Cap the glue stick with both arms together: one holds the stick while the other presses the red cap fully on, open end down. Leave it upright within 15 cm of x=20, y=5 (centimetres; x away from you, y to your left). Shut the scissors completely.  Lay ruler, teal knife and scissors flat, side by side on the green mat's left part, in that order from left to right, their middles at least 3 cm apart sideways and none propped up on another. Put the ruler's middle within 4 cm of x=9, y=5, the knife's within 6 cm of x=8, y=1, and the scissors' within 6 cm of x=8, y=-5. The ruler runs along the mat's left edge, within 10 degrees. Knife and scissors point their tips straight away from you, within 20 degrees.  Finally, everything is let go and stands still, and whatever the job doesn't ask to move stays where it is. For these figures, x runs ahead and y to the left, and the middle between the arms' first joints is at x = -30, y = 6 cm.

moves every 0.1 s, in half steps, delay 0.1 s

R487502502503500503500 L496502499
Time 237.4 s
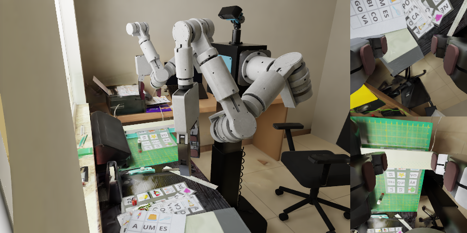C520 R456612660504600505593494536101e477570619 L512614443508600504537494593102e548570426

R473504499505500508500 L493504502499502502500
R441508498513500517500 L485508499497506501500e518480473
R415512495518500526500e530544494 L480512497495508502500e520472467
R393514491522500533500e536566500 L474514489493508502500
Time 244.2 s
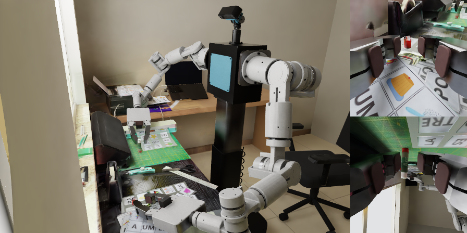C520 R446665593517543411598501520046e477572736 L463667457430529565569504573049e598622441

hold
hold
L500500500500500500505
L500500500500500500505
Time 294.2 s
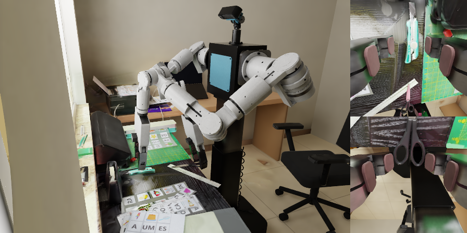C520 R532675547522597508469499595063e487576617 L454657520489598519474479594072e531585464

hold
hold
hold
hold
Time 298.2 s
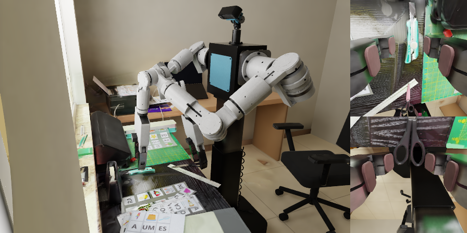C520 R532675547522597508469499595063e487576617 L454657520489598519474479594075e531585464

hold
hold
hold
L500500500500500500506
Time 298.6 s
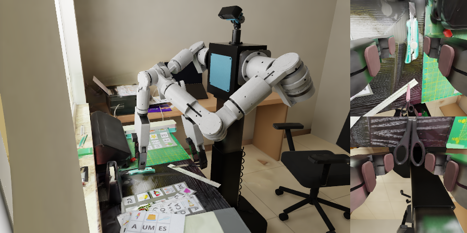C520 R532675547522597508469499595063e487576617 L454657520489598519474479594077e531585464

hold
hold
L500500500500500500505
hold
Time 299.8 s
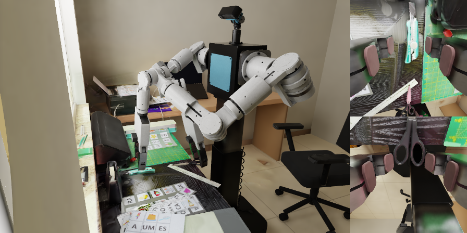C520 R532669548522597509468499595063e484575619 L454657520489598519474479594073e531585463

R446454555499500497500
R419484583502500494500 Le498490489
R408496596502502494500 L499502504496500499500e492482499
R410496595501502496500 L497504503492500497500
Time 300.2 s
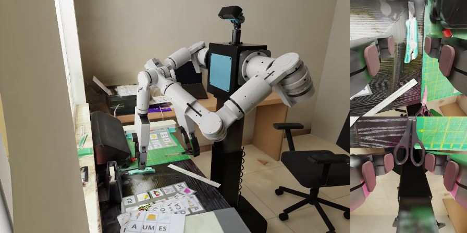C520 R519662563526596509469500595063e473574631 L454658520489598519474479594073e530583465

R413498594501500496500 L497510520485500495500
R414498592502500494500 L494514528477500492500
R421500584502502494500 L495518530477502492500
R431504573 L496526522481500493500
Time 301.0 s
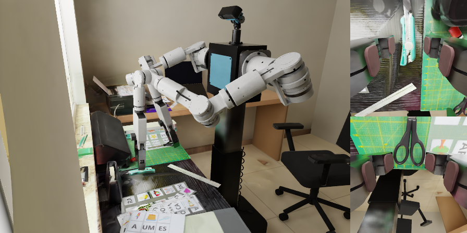C520 R496665588530595510469500595063e460574657 L453664527496600500473499596078e523574482

hold
hold
hold
L500500500500500500505
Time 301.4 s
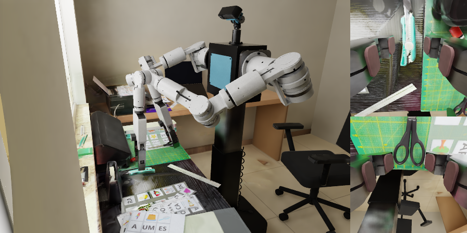C520 R496665588530595510469500595063e460574657 L453665527496600500473499596077e523574482

L500500500
hold
hold
hold
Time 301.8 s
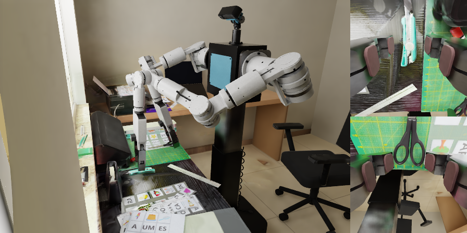C520 R496665588530595510469500595063e460574657 L453665526496600500473499596078e523574482

hold
hold
L500500500500500500506
hold
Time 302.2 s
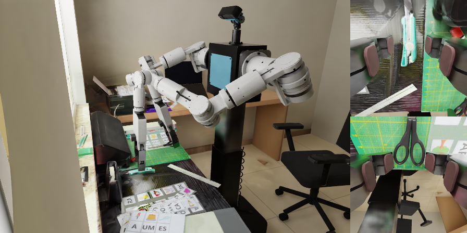C520 R496665588530595510469500595063e460574657 L453665526496600500473499596077e523574482

hold
hold
hold
hold
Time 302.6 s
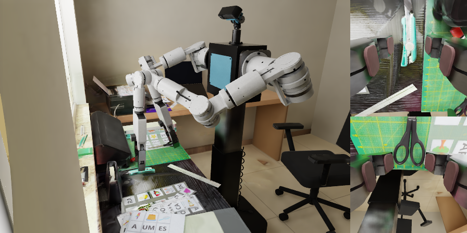C520 R496665588530595510469500595063e460574657 L453665526496600500473499596075e523574482

hold
L500500500500500500505
hold
hold
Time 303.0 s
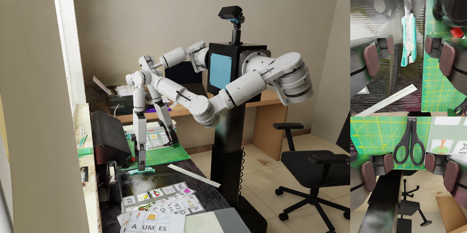C520 R496665588530595510469500595063e460574657 L453665526496600500473499596073e523574482

hold
hold
hold
hold
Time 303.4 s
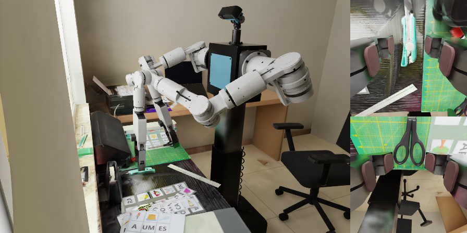C520 R496665588530595510469500595063e460574657 L453665526496600500473499596073e523574482

hold
hold
hold
hold
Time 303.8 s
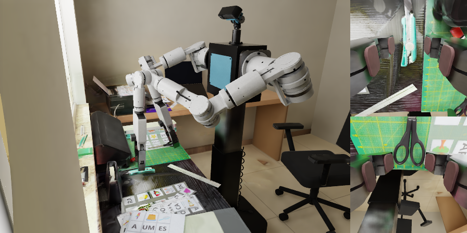C520 R496665588530595510469500595063e460574657 L453665526496600500473499596073e523574482

hold
hold
hold
hold
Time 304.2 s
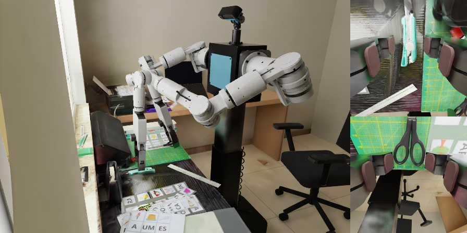C520 R496665588530595510469500595063e460574657 L453665526496600500473499596076e523574482

hold
hold
hold
L500500500500500500506
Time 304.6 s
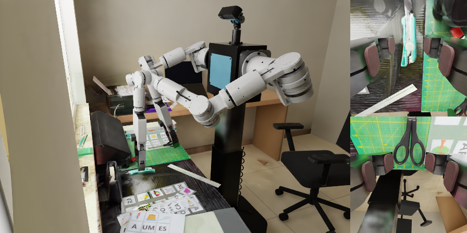C520 R496665588530595510469500595063e460574657 L453665526496600500473499596078e523574482

hold
hold
hold
hold
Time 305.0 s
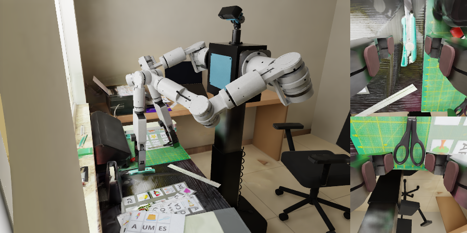C520 R496665588530595510469500595063e460574657 L453665526496600500473499596078e523574482

hold
hold
L500500500500500500505
hold
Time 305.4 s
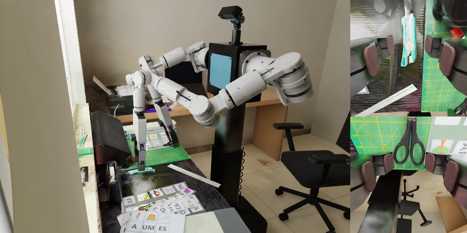C520 R496665588530595510469500595063e460574657 L453665526496600500473499596077e523574482

hold
hold
hold
hold
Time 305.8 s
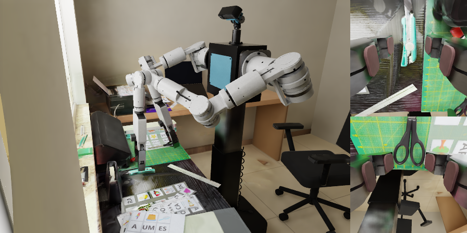C520 R496665588530595510469500595063e460574657 L453665526496600500473499596074e523574482

hold
L500500500500500500505
hold
hold
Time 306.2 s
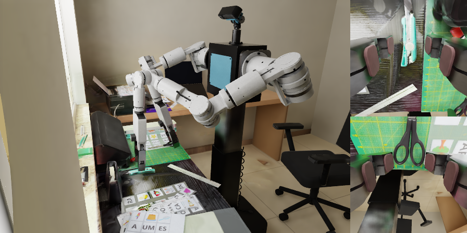C520 R496665588530595510469500595063e460574657 L453665526496600500473499596074e523574482

hold
L498500499500500500505
hold
hold
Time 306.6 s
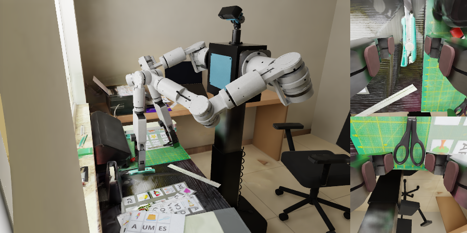C520 R496665588530595510469500595063e460574657 L453665526496600500473499596072e523574482

L500500500500500500506
hold
hold
hold
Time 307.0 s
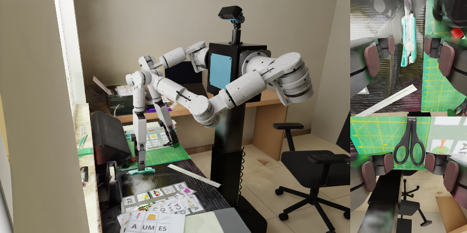C520 R496665588530595510469500595063e460574657 L453665526496600500473499596074e523574482

L500500500500500500505
hold
hold
hold
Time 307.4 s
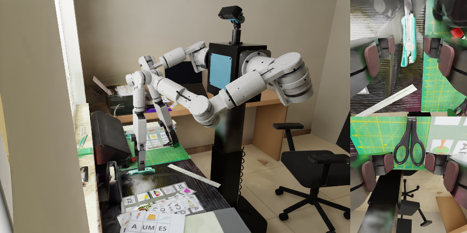C520 R496665588530595510469500595063e460574657 L453665526496600500473499596077e523574482

hold
hold
hold
hold
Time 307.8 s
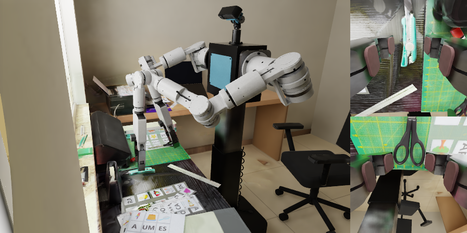C520 R496665588530595510469500595063e460574657 L453665526496600500473499596078e523574482

hold
hold
L500500500500500500505
hold
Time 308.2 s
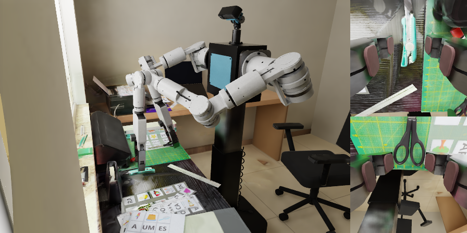C520 R496665588530595510469500595063e460574657 L453665526496600500473499596078e523574482

hold
hold
L500500500500500500505
hold
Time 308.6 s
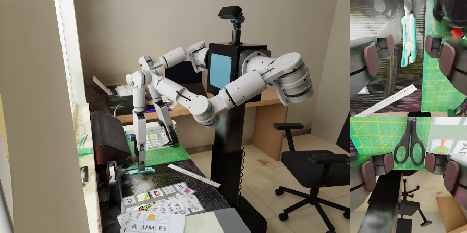C520 R496665588530595510469500595063e460574657 L453665526496600500473499596075e523574482

hold
L500500500500500500505
hold
hold
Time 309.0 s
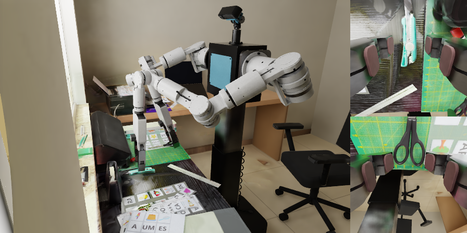C520 R496665588530595510469500595063e460574657 L453665526496600500473499596073e523574482

hold
hold
hold
hold
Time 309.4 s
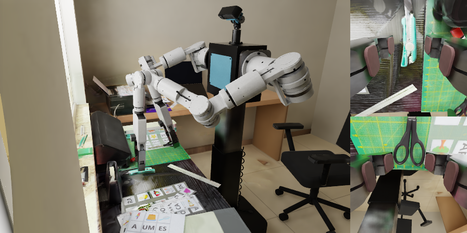C520 R496665588530595510469500595063e460574657 L453665526496600500473499596072e523574482

L500500500500500500505
hold
R500504500 L494518498500500500470
R500508500 L489536494500500500473
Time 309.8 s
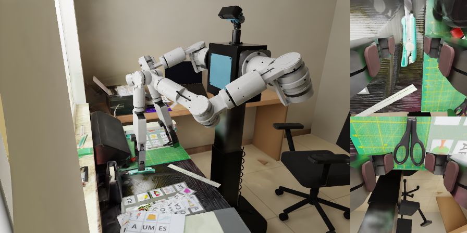C520 R496665588530595510469500595063e460574657 L452666526496600500473499596035e524575482

R500512500 L495538496500500500511
R500516500 L500532500
R502518501 L501522498
R502518501 L501516498500500500506e505516510
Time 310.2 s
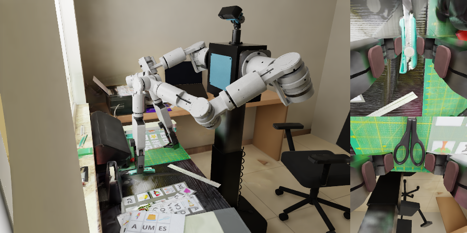C520 R496668588530595510469500595063e460575657 L451673526496600500474499596046e524577483

R500514500 L502512501e506516513
R500510500 L504510501
R500504500 L502506501
L500506500
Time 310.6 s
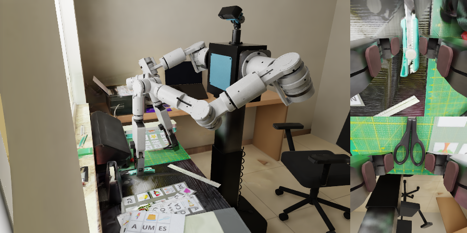C520 R496670588530595510469500595063e461576658 L451674525495600499474499596046e525579483

R500500500501500498518 L500504500500500500479
R502500501501500498518 L500502500500500500480
L504502501
L502498501500500500513
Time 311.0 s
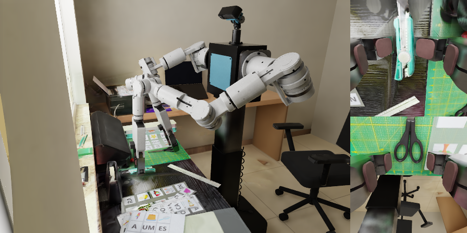C520 R496670588530595510469500595078e461576658 L451675525496600500474499596027e525579484

hold
hold
L500500500501500498505
hold
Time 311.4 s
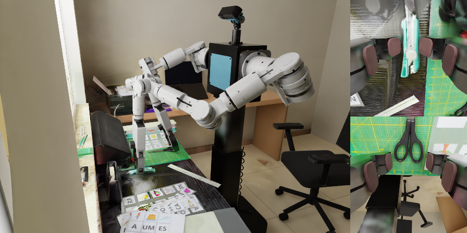C520 R496670588530595510469500595079e461576658 L451674525496600500474499597025e525579484

hold
hold
hold
hold
